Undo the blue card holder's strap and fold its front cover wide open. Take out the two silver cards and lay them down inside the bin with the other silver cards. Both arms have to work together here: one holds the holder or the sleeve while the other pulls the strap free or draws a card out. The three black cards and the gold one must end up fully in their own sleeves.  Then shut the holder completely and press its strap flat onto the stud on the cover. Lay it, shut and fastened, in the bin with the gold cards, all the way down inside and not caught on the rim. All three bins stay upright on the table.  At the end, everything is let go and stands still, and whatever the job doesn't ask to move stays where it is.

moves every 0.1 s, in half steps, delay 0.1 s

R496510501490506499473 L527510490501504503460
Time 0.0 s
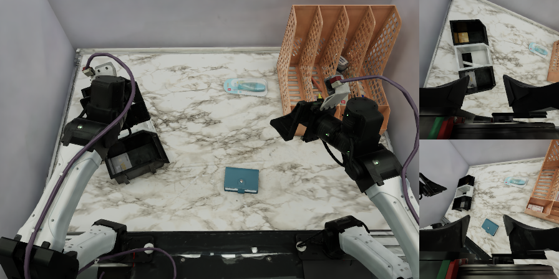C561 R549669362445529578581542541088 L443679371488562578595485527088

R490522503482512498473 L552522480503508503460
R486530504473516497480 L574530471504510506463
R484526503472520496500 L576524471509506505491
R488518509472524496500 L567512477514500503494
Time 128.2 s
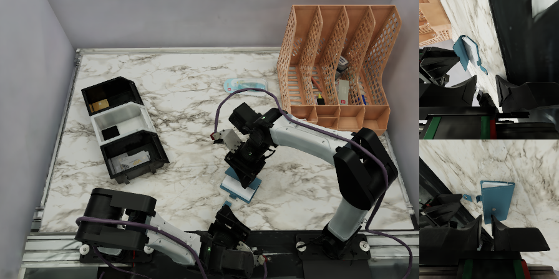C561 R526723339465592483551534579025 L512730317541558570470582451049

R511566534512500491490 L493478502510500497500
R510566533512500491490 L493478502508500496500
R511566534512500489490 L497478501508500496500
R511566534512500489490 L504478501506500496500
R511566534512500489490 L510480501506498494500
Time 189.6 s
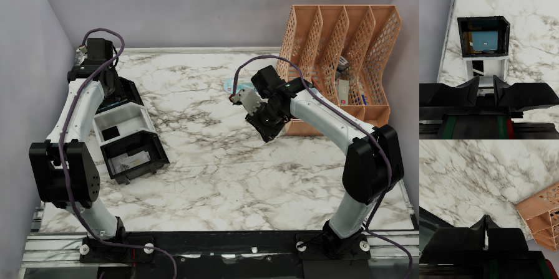C561 R542711370478596518559499580003 L427696392476583551591501541036

L536500398491496497500
L536500398492496497500
L536498398492496497500
L533500401492496497500
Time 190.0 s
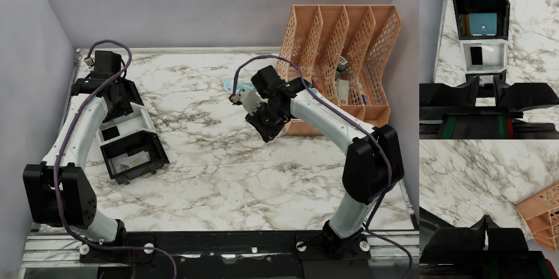C561 R542711370478596518559499580003 L433695380478584549592500540036

L521502423492494497500
L514506431492494499500
L511508438492494499500
L511510438492494499500
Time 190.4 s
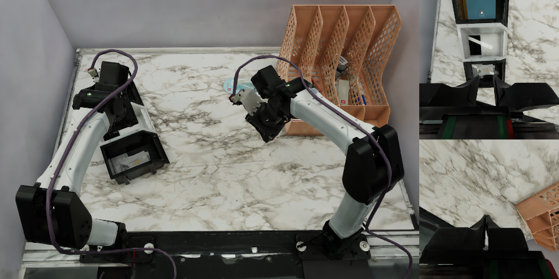C561 R542711370478596518559499580003 L438694370479585548592499540036

L511506445492496499500
L506504451494494500500
L503508456494496500500
L502510458493496502500
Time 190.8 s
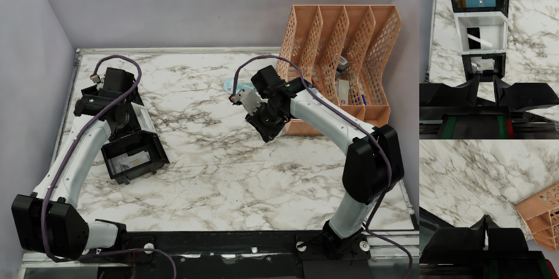C561 R542711370478596518559499580003 L441694365480586547592499540036

L501510460493496502500
L502506463495496502500
L500508464496496501500
L496508469496496501500
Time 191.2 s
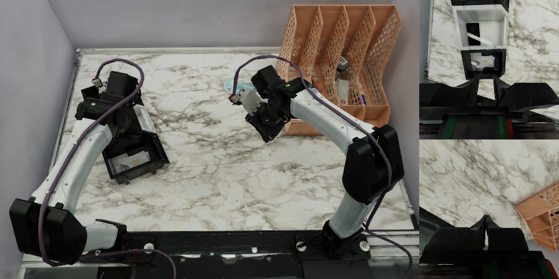C561 R542711370478596518559499580003 L442694362480586546592499540036

L494508475496496501500
L495508479495496502500
L494510481495496502500
L494510481495498502500
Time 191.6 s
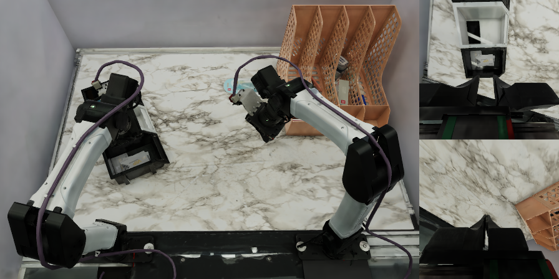C561 R542711370478596518559499580003 L442694360480587546591499541036

L493508483495498502500
L493508483
L496502488
L498502495
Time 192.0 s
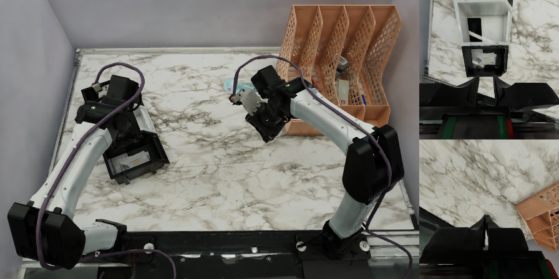C561 R542711370478596518559499580003 L442695359479587544591501542036

L499500497
hold
hold
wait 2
R500500500500500500540 L501500503500500500540
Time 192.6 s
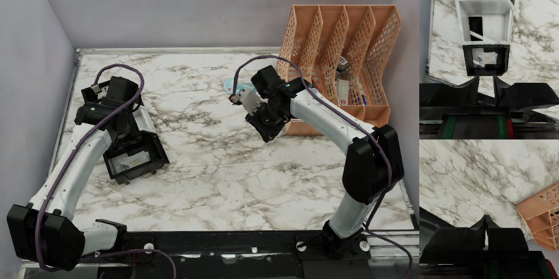C561 R542711370478596518559499580003 L441695358479587544591501542036

R500500500500500500540 L501500503500500500540
R500500500500500500540 L501500503500500500534
R500500500500500500539 L501500503500500500506
R500500500500500500535
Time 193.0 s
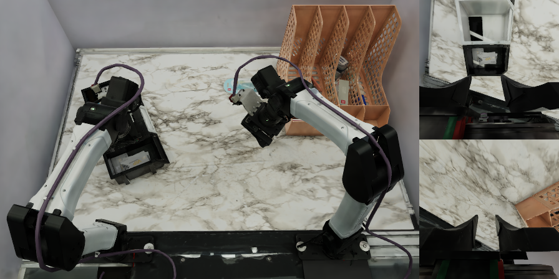C561 R542711370478596518559499580053 L441695358479587544591501542078

R500500500500500500520
hold
hold
hold
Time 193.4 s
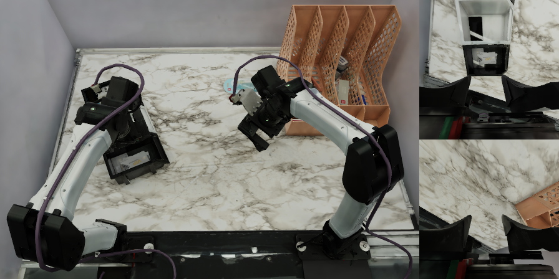C561 R542711370478596518559499580080 L441695358479587544591501542079

hold
hold
hold
hold
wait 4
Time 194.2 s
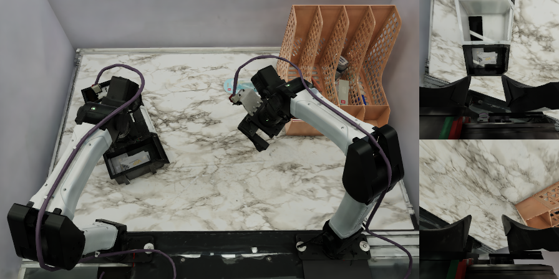C561 R542711370478596518559499580080 L441695358479588543591501542079

hold
hold
hold
hold
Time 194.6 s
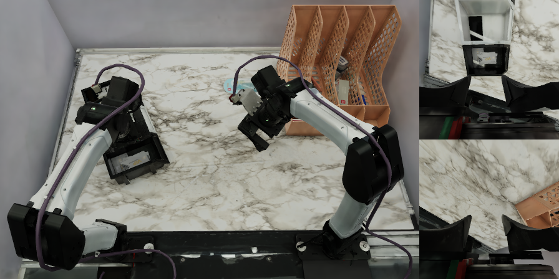C561 R542711370478596518559499580080 L441695358479588543591501542079

hold
hold
hold
hold
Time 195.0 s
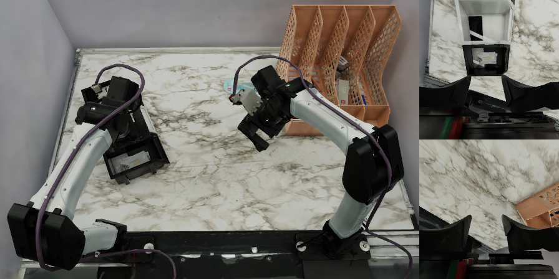C561 R542711370478596518559499580080 L441695358479588543591501542079

hold
hold
